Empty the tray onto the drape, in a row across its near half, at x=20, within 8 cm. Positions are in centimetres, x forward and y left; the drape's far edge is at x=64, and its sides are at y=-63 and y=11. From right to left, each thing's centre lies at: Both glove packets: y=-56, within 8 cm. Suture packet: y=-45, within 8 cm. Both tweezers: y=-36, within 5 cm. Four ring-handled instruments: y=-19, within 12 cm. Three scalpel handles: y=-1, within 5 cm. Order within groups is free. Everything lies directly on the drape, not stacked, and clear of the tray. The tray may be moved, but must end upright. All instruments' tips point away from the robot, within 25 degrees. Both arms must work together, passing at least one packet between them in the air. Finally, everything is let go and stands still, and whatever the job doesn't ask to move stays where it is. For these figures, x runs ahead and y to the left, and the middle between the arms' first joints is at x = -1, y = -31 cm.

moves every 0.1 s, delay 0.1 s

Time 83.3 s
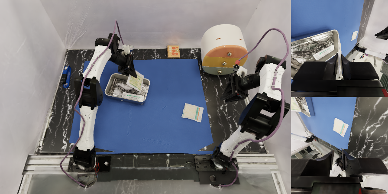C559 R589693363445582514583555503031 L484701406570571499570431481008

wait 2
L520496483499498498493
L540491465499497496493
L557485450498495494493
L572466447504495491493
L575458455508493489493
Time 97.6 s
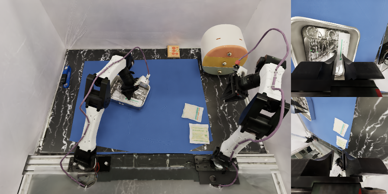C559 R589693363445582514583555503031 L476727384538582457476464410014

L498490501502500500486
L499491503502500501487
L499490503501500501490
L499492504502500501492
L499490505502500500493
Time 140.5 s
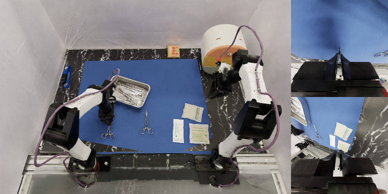C559 R575694368460591513592540504013 L448730349500600502600500499018

L500509501
L500508501
L500508501
L500507501
L500505500
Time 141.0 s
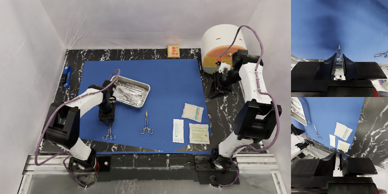C559 R575694368460591513592540504013 L448731350500600501600500499019

L499503500
hold
hold
hold
L500494500
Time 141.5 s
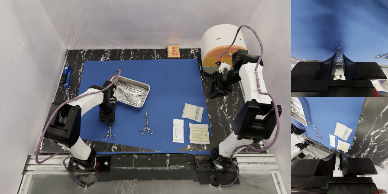C559 R575694368460591513592540504013 L448732350500600501600500499019

L500488500
L502469512499493501500
L504451525500486501500
L509444554501472500500
L511450569500459501500
L510469576496448501500
L510483578494441500500
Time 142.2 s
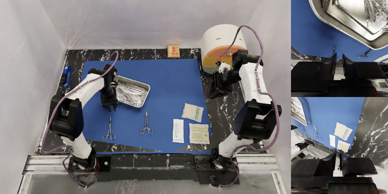C559 R575694368460591513592540504013 L454716372501600505597498526019

L510489578495438500500
L511490580496436500500
L507502558497449500500
L503515534497463501500
L497522507495477501500
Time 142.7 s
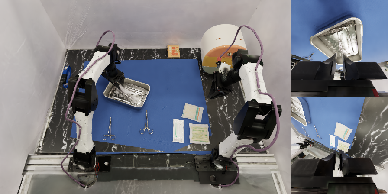C559 R575694368460591513592540504013 L461719400500600502565499576019

L495520502497486501500
L494514501499491501500
L494509503500494500500
L495503504501495500500
L495501504501496500500
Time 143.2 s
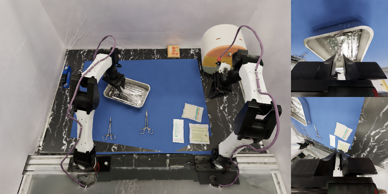C559 R575694368460591513592540504013 L461724400499600499558501582019

L494501503500496500500
L494500502499496500500
L495500501499497500500
L496500501
hold
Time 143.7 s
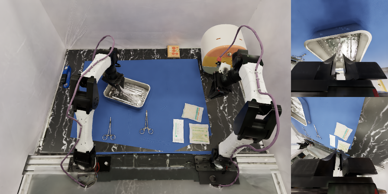C559 R575694368460591513592540504013 L459725401499600499555501584019

hold
L501498501
L501497501
L501497501
L501496501
L501497500
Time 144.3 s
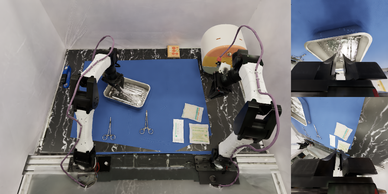C559 R575694368460591513592540504013 L459725401499600499555501584019

L501498500
hold
hold
hold
hold
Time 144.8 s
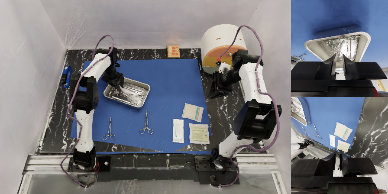C559 R575694368460591513592540504013 L459724401499600499555501584019

hold
L499503500501503500507
L497507501501505500507
L497515501500505500506
L497522501500505500500
L497525500500503500500
L497525499
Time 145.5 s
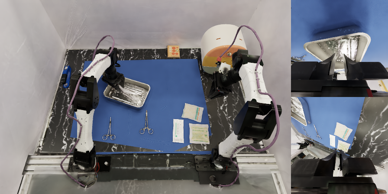C559 R575694368460591513592540504013 L459727401499600499557501582025

L497520499
L497516500
L497513500
L497511498
L497510498
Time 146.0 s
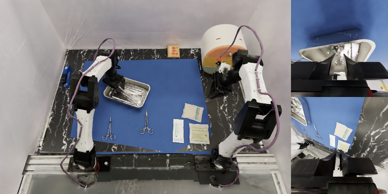C559 R575694368460591513592540504013 L459730402499600500557501582025

L497510497
L497510497
L497508497
L497504499
L498502501
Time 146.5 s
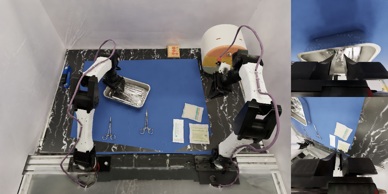C559 R575694368460591513592540504013 L459732401499600499558502581025

hold
hold
hold
hold
L500500499500500501474
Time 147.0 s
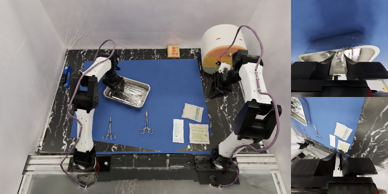C559 R575694368460591513592540504013 L458732401499600500558501581025

L500500499500500501474
L500499499500500501484
L500500499499500501492
L500500499499500501492
L500500499500500501492
L504499498
L507498496
L511497492
L515497489
L516496488
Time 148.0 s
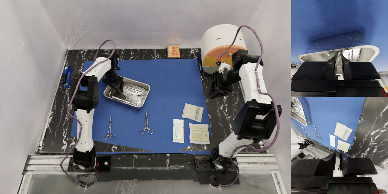C559 R575694368460591513592540504013 L459732401499600500558501581009

L517495489
L512486493
L507478496
L504457496
L504436498
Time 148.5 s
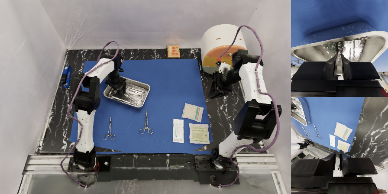C559 R575694368460591513592540504013 L462732397498600497559504581009

L502427499503501499492
L499429493503504499492
L488449472500513500492
L480461459500521500492
L468471443502533499492
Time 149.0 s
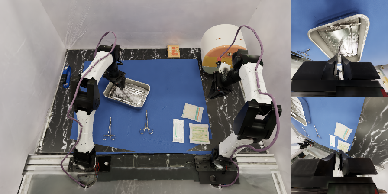C559 R575694368460591513592540504013 L461716395498600497565504576009

L458478433503543499492
L452484433505549497492
L451488439507553496492
L456504447508552497492
L460519452507549497492
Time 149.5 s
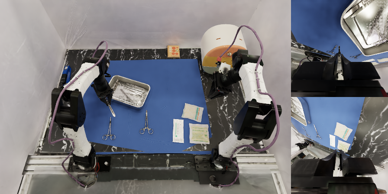C559 R575694368460591513592540504013 L444713366498600494594504535009

L470536467507540498492
L477547482507531498492
L487540501509520498492
L494530512510512498492
L498516519510507498492
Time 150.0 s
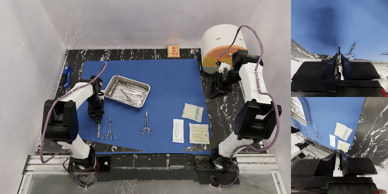C559 R575694368460591513592540504013 L435728351499600493600501501009

L499512517508504499492
L499509511505502499492
L499507507504501499492
L499504505503500499514
L500501505503500499512
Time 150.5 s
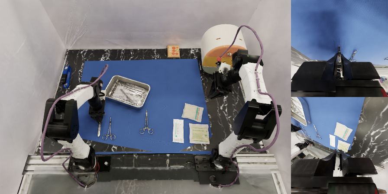C559 R575694368460591513592540504013 L435732354499600498600501498009

L500500504502500499511
L500500504
L500500504
L500500503
L500500502
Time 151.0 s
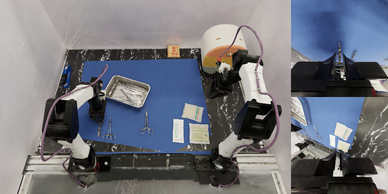C559 R575694368460591513592540504013 L435732355499600500600501498020

hold
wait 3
L500493500
L501487500
L508470508500493500500
L516453517501486500500
